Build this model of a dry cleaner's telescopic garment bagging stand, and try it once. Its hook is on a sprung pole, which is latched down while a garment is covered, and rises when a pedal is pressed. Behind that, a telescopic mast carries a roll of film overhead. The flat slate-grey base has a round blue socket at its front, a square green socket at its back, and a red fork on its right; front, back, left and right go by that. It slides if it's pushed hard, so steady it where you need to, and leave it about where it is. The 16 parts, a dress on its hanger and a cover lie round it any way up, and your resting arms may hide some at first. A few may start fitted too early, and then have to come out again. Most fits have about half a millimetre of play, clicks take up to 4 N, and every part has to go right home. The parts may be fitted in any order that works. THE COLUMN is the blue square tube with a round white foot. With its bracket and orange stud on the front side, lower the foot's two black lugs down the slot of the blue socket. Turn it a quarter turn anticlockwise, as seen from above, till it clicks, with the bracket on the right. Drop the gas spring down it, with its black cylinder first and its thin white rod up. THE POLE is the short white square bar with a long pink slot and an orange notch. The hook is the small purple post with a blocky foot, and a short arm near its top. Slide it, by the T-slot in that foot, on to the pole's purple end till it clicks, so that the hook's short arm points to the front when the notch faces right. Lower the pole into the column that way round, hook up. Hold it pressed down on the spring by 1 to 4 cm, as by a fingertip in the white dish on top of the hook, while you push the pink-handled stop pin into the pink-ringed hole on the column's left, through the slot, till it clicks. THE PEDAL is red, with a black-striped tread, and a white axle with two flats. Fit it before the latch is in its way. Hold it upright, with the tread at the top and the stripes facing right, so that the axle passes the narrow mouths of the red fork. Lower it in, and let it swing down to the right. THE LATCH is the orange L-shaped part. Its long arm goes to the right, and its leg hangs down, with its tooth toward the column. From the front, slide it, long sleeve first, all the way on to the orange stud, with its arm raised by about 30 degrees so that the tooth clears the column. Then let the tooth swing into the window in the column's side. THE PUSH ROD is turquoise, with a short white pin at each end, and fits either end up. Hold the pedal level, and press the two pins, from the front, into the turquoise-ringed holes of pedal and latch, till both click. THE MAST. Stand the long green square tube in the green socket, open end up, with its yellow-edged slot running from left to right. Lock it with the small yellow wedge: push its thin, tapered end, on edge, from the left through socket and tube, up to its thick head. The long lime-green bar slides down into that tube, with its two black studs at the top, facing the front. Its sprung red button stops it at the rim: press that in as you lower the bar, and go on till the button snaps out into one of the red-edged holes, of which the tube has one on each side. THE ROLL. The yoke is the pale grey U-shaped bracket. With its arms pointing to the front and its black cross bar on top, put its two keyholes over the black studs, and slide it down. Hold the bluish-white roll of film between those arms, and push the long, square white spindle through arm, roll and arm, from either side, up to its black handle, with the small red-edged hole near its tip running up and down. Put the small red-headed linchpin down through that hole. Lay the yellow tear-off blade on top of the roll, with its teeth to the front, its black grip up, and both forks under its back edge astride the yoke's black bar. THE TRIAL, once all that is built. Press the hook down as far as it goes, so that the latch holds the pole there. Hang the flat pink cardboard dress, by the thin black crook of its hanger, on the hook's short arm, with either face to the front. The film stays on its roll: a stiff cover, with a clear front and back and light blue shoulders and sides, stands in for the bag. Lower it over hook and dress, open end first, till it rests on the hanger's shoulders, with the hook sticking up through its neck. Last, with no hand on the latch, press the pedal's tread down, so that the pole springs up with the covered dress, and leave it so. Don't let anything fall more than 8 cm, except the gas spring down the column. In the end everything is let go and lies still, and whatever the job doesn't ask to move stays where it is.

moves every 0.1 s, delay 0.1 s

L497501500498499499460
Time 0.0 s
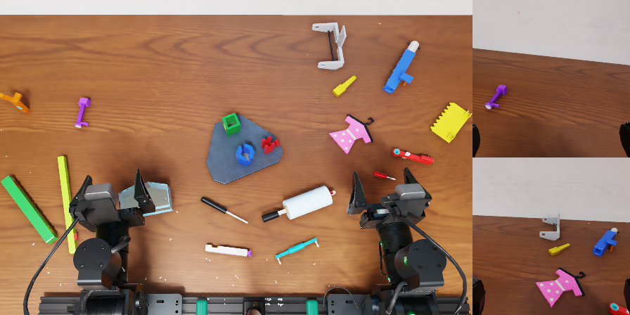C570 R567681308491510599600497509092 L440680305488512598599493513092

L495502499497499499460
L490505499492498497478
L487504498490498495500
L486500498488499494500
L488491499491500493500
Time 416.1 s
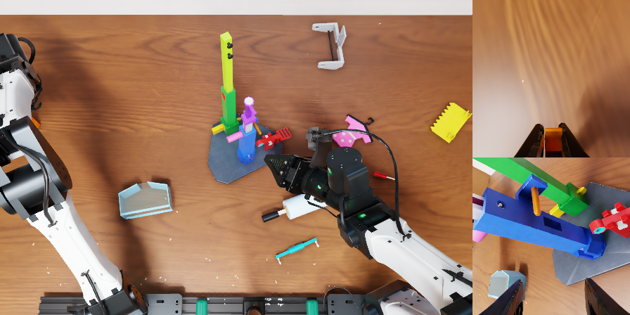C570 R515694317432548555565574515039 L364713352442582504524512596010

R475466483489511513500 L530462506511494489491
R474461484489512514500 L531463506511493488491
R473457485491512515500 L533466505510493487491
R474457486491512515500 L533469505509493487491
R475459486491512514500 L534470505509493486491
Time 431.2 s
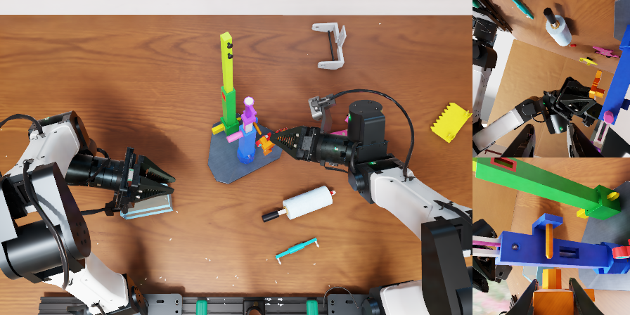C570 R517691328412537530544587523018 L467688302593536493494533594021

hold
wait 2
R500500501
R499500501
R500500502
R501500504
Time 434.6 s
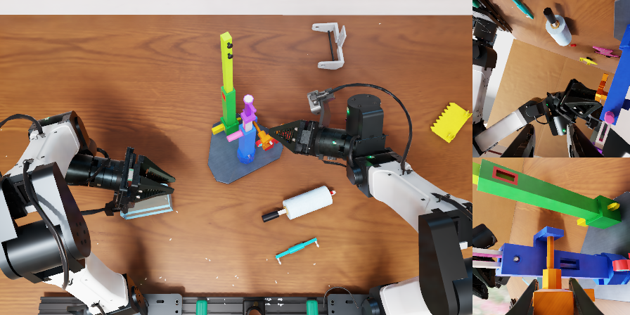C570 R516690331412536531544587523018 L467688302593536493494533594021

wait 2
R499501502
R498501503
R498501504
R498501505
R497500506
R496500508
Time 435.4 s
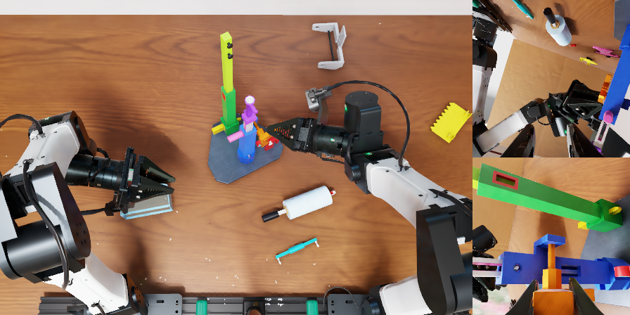C570 R515690333412536531544587524018 L467688302593536493494533594021

R496500509
R497501507
R497501506
R497500506
R497500506
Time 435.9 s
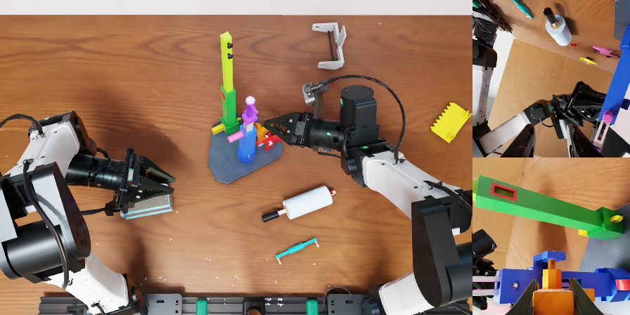C570 R513690336412536531544587523018 L467688302593536493494533594021

R497500506
R497500505
R498500504
R499501502
hold
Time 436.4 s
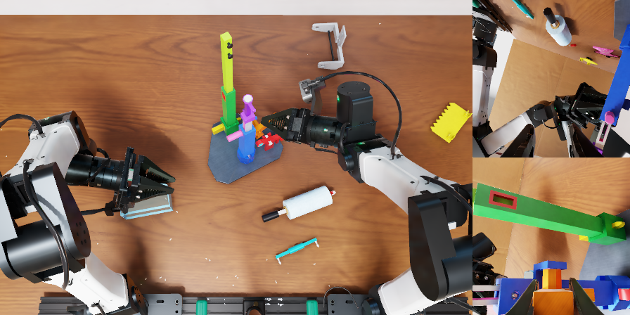C570 R512690337412536530544587523018 L467688302593536493494533594021

hold
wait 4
R502501501499501502490
R503501501498501504490
R503502500494501508490
R504504498491500512490
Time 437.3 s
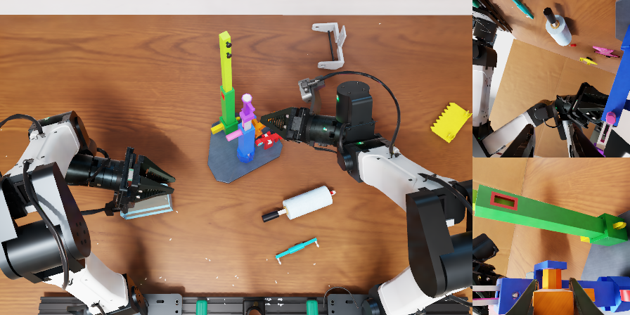C570 R511690338411533530541588523018 L467688302593536493494533594021

R504505496489500516490
R504505495487500518490
R504505494485500518490
R504506494483500518490
R504505493485499514490
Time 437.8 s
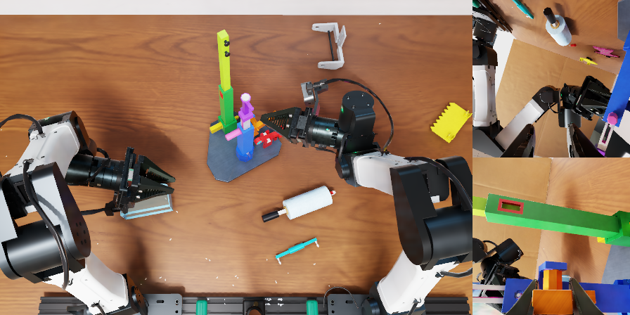C570 R511691339405516528521596516018 L467687302593536493494533594021

R504505493486499510490
R504503493489499506490
R504503494492500503490
R504503494494500502490
R504502494496500501490
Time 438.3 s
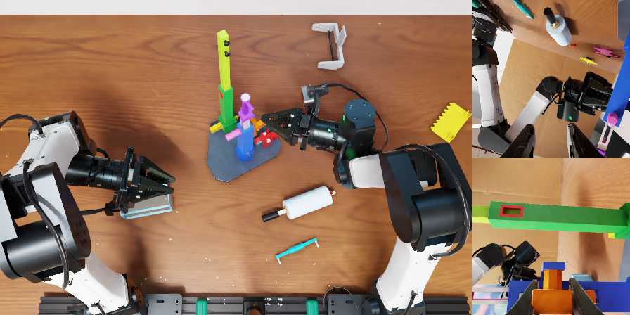C570 R511692339404509527511599506018 L467687302593536493494533594021

R504502494497500501490
R504502494
R503502495
R502502496
R502501496
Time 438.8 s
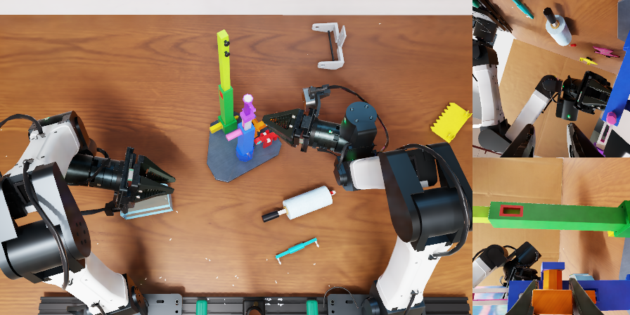C570 R512692339404509528510599505018 L467687302593536493494533594021

R501501496
R501501496
R501501496
R500501496
R500501496
R500501499499499500514
R500500501500500500512
R499499501501500500510
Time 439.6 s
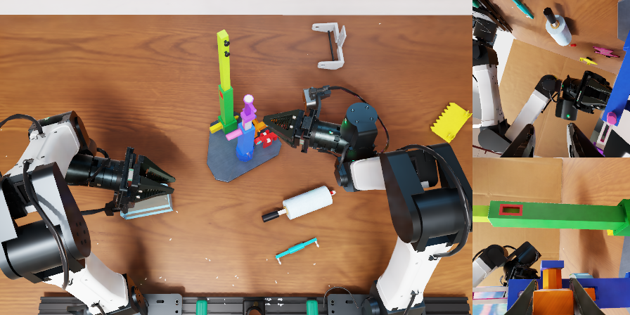C570 R512693338404509527510599503024 L467687302593536493494533594021

R499497505
R500497506503502499500
R500497506503502499500
R500497506503502499500
R500496506504502500500
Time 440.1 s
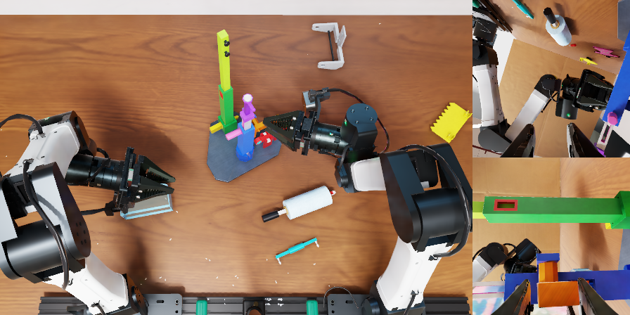C570 R512693337404509526510599501030 L467687302593536493494533594021

R500496506504502500500
R500496506503502500500
R499498505
R499498505
R499498504
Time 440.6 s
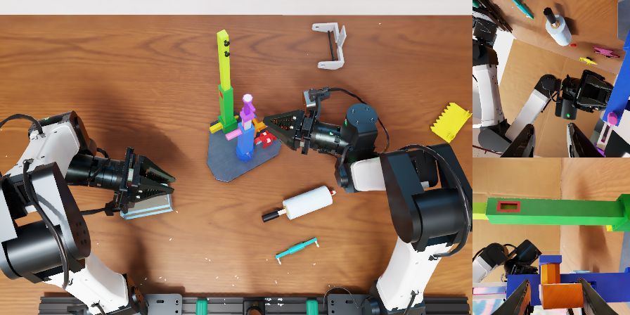C570 R512693338404509527510599502030 L467687302593536493494533594021

R499498503
R499498502
hold
hold
hold
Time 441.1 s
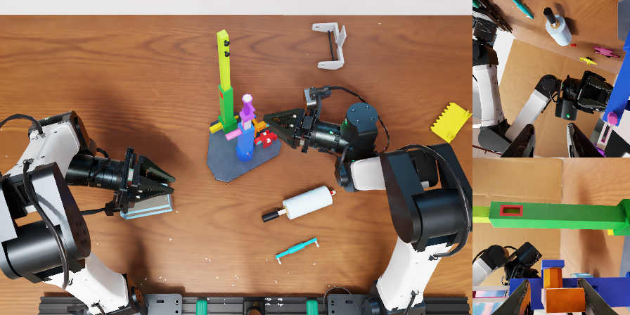C570 R513692339404508528510599504030 L467687302593536493494533594021

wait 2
R503501499
R507501497
R518501493499500499500
R529500489
R533501481495502496500
R528501474494502494500
R517501469494503491500
R509503469494504488500
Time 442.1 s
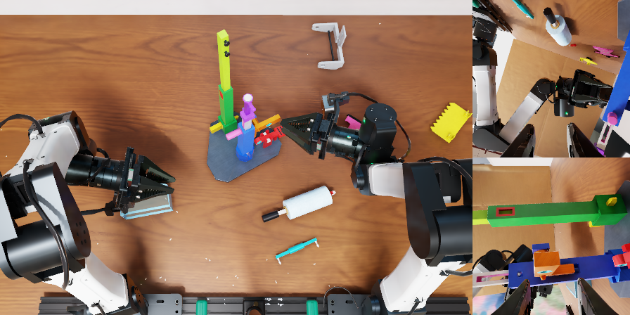C570 R522694335407517532515599493030 L467687302593536493494533594021

R507506470493507486500
R508508472493509484500
R509512472491511483500
R508514470489511482500
R509516470488512481500
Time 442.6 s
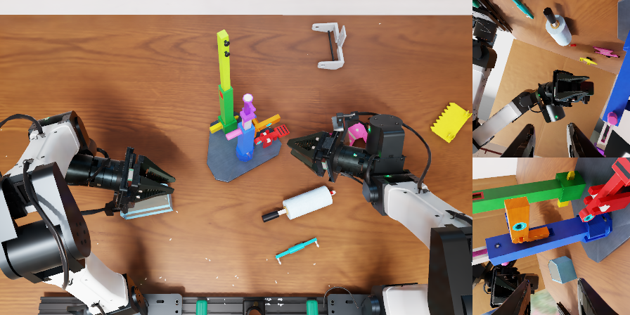C570 R526695324415539536531591475030 L467687302593536493494533594021

R510517471487512481500
R511518471486513481500
R512519471485514481500
R512519471484515482500
R513518472483516482500
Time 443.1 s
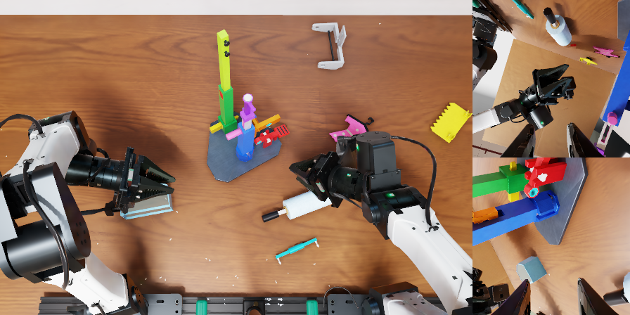C570 R529699311433565535549575455030 L467687302593536493494533594021

R514517473483517482500
R514513476485518482500
R513508479487518482500
R513507478487518482500
R514508478486519482500
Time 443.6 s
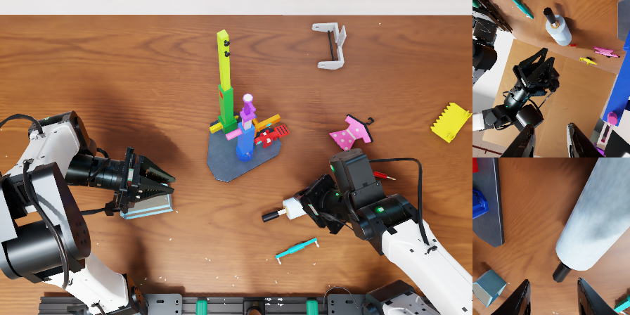C570 R532706297457587524558547433030 L467687302593536493494533594021

R514508478487519482500
R513508478487519483500
R512509479488518484500
R510507485491516487500
R509506487493514489500
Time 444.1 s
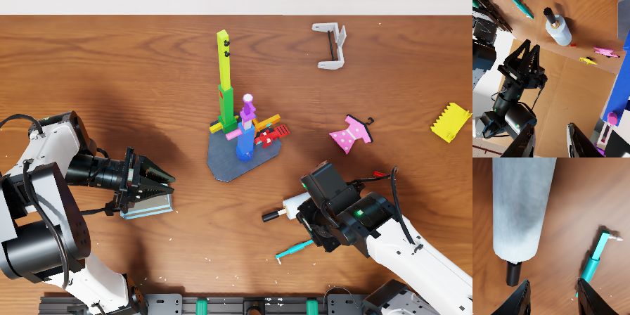C570 R536709286482598512555520419030 L467687302593536493494533594021

R508505488493512491500
R507505488494510492500
R506504489494509492500
R506503490495508493500
R505502493497507495500
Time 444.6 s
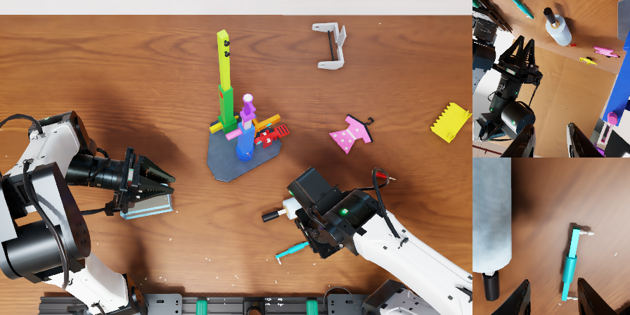C570 R537711282493600505548508413030 L467687302593536493494533594021

R505503493497506495500
R506503490495506494500
R506503490495506494500
R504502494497505495500
R503501496499504497500
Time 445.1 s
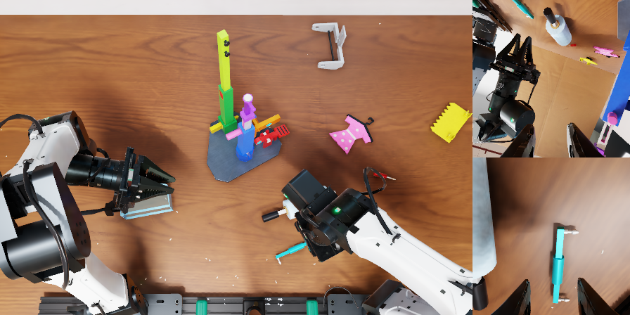C570 R538711280498600501545502411030 L467687302593536493494533594021

R504501497499503497500
R505501496499503497500
R504501496499503497500
R503501497499502498500
R502501499
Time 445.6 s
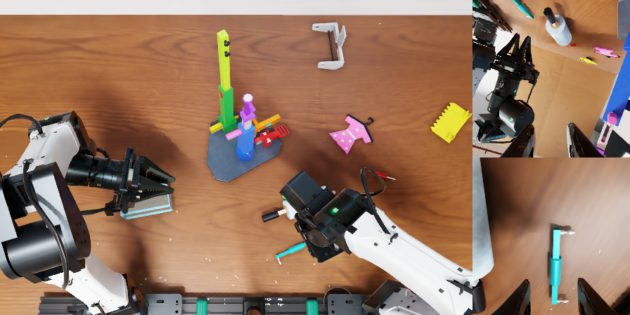C570 R539711279500600500543500410030 L467687302593536493494533594021

R502501499
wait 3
R500504500
R500507501
R501515500
R502522499
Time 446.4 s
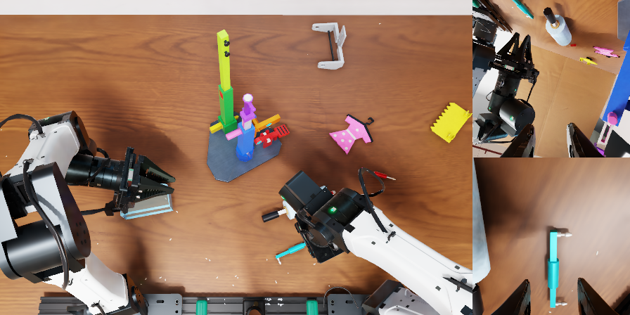C570 R538712280500600501542500409030 L467687302593536493494533594021

R505520495
R506518493498500499500
R504518495
R505515495
R506515494
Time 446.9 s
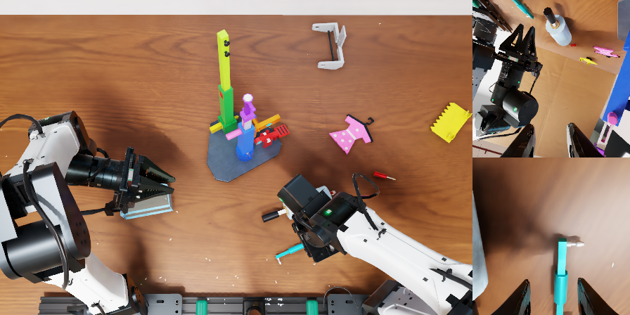C570 R538719280500600501542500409030 L467687302593536493494533594021

R504514495
R504515494
R505514494
R505514494
R505513494
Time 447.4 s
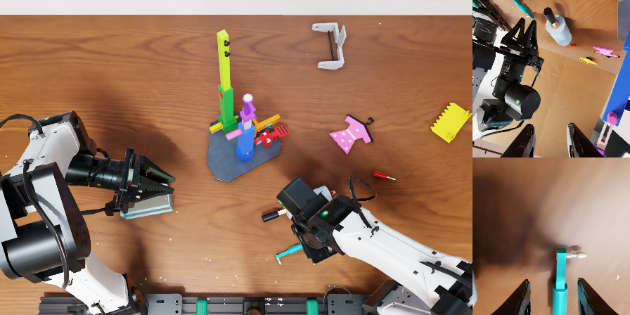C570 R538722280500600501542501409030 L467687302593536493494533594021

R505512494
R504510494
R504508495
R504506495
R504506495
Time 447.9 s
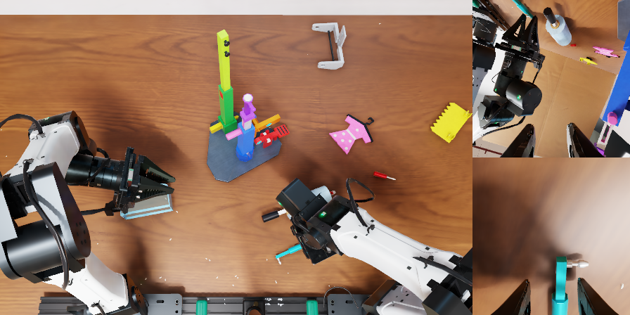C570 R538724280500600500542500409030 L467687302593536493494533594021

R504506495
R504506495
R504504495
R502502497
hold
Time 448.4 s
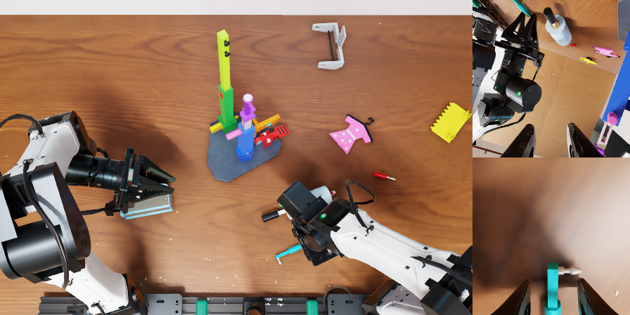C570 R539725279501600500542499409030 L467687302593536493494533594021

hold
R499500500499500501471
R499500500499500501471
R499500500499500500491
R500500500500500500495
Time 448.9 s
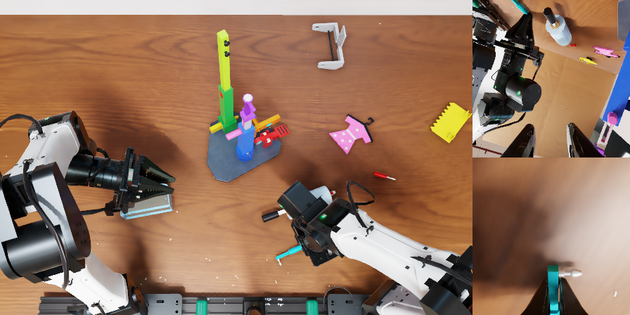C570 R539726278501600499542499409006 L467687302593536493494533594021

R500499501500500500495
R500499501500500500495
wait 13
R499497500 L502498500503502500500
R500495500 L503495500505503501500
R499486500 L505490499511507502500
R498477501502499501496 L507484499516509504500
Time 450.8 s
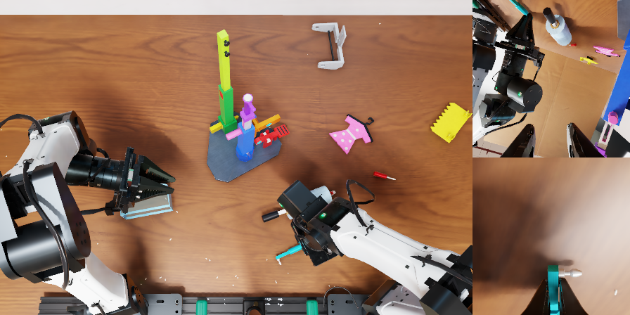C570 R540725278502600498542498409006 L467687302593536493495531595021

R492467508508497505496 L509480499522512506500
R488463512512496508496 L509478498525514507500
R485463515516494509496 L508479497525514507500
R484464517519494510496 L508481496525514507500
R484465517520493510496 L508481496525515507513
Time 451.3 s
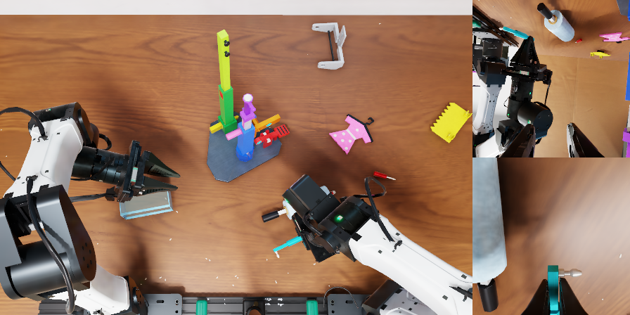C570 R536712282492599510543512411006 L470681302590543491506506600021

R483464518521492510496 L508482497525515507513
R482463520522492510496 L508482497526515507507
R482462519522492510496 L508482497526515507500
R482462518522492510496 L508482498527515507500
R482462518522492510496 L508483499527514507500
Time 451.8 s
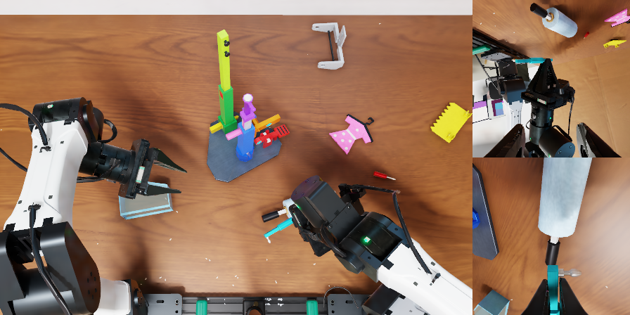C570 R529697291473589537545546424006 L474673300584553490526476594034

R483462518522492509496 L508484499527514507500
R483463516521492509496 L508484499527514507500
R484464516521492509496 L507484500527514507500
R485465515521493509496 L507484500527514507500
R486467514520493508496 L507484500528514507500
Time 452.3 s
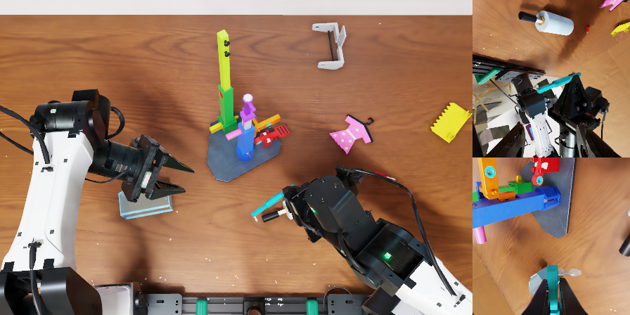C570 R520680300454567559539575446006 L477668299579561494542453577034

R487472512519493507496 L508484500528515507500
R487476511519492506496 L508483500527514507500
R488478510518492506496 L508484500527514507500
R488480509517492506496 L507484500528514507500
R488481508516492506496 L507484500528514507500
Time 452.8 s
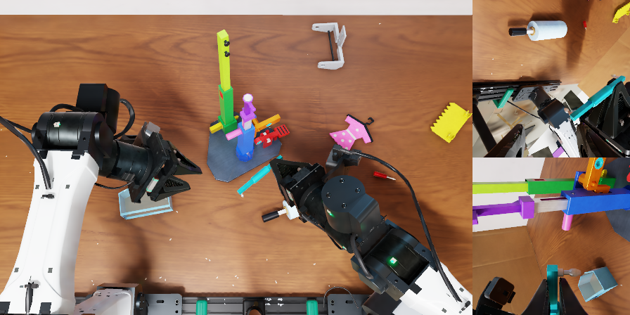C570 R513663308440538571528592474006 L481663298574567501557436551034

R490490504511493503496 L507484501528514507500
R492499502507494501496 L507484501527514507500
R495507499503495499496 L507484501527514507500
R497510497500497498496 L507484501528513507500
R498511496499497498496 L507484501529513507500
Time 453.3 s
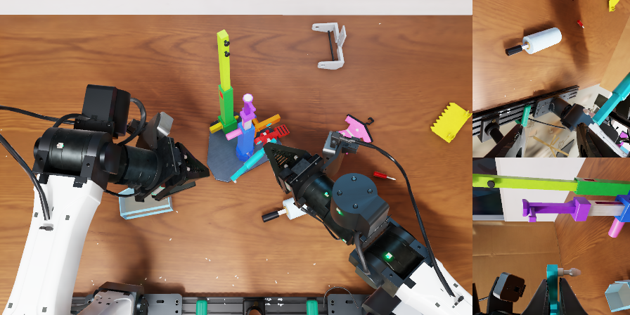C570 R511657310436525572524596487006 L484659298570571510568430520034

R498510496 L507485499528513507500
R498510496 L507488499526513507500
R499510496 L507491499526513508500
R499508497 L506493499525513508500
R499504498 L506495498525513508500
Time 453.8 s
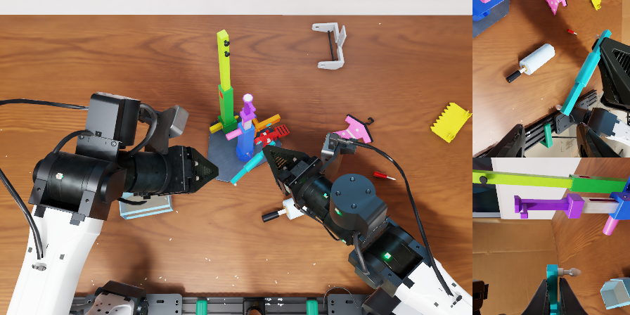C570 R511659310435527571525596487006 L488653298568570522573433487034

L506497498524513508500
L506498498524513508500
L505498498524512508500
L505498498525512508500
L506498498525512508500
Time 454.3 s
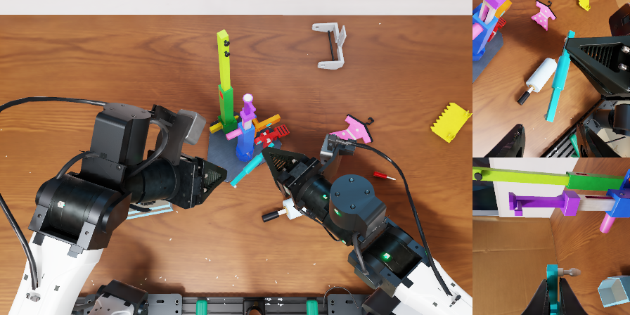C570 R510660309434527570525596487006 L492650297568566533572449453034

L506499499524512508500
L507504501520509508500
L508507503515507507500
L508509504511505506500
L505508504509503504500
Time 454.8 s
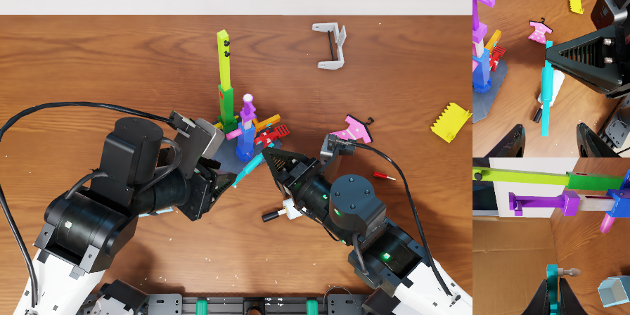C570 R510660309434527570525596487006 L496650297569562539567466434034

L505509504506501503500
L505509504504500503500
L505507504503500502500
L505508504503500502500
L503508504
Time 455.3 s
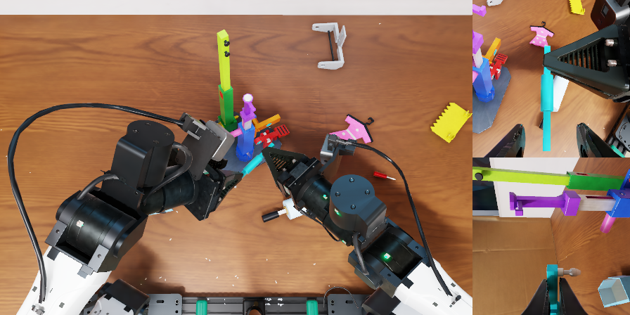C570 R510659309434527570525596487006 L498651298569561540566470431034

L502507503
L501506502
L501505502
L501505502
L501504502
L501504501
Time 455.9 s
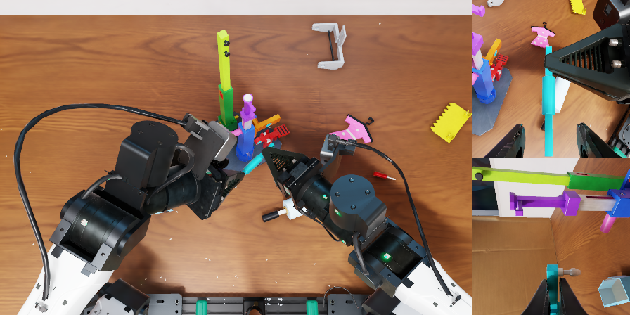C570 R510659309434527570525596487006 L498652299568561541567471431034

L500502501
hold
hold
hold
L503502502
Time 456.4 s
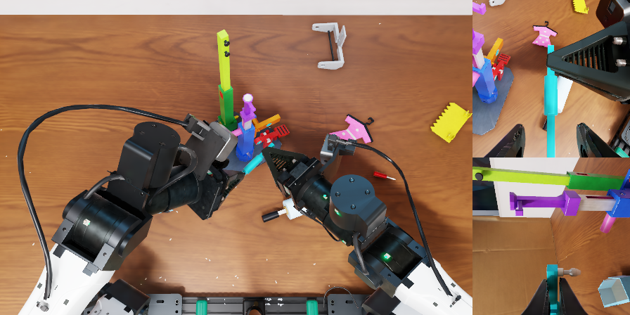C570 R510659309434527570525596487006 L498653299567561541567472431034

L505504504501501501500
L508508505
L510511507501501503500
L510511507
L509511507
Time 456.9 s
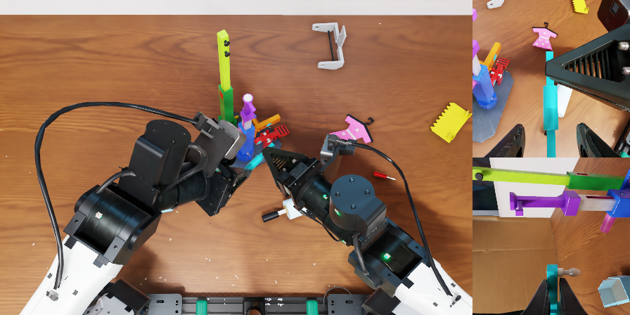C570 R510659309434527570525596487006 L502656301567562541566475429034

L505507504
L505506503
L505505503
L505505503
L505506503
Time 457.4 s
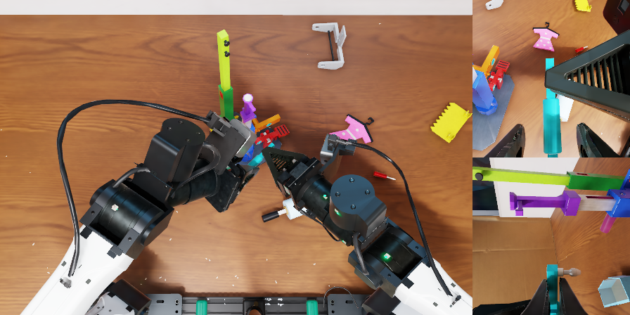C570 R510659309434527570525596487006 L504658303567562541566477429034

L505506503
L504505503
L503505502
L503503502
L502502501
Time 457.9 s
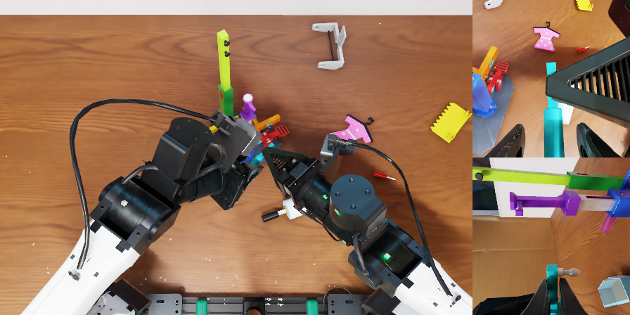C570 R510659309434527570525596487006 L506660304566562541566477429034

hold
hold
hold
L500501500499499499466
L500500500499500499466
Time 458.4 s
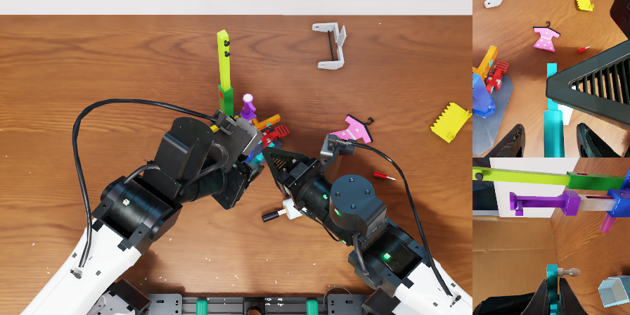C570 R510659309434527570525596487006 L506660304566562541567476429023

L500500499500500500489
L500500499500500500490
L500500499500501500490
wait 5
R500500500500500500514
R500500500500500500512
R500500500500500500509
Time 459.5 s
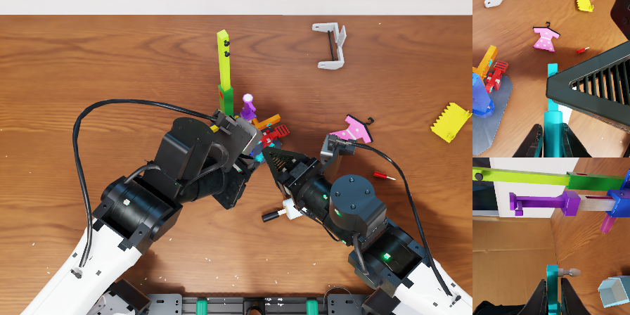C570 R510659309434527570525596487013 L507660304566562541567476430011

hold
hold
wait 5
R503499497
R506497494 L501500500
R514495486
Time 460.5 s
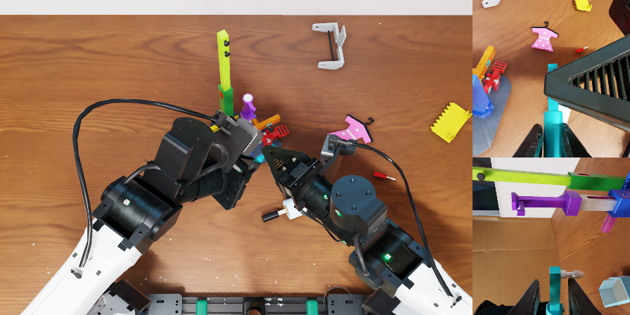C570 R511659309434526571525596487017 L507660304567562541566476429011

R519496480
R524501484503499497500
R525508492506497495500
R524523505509495490500 L500504503500499502490
R520534512511491486500 L499507506500499505490
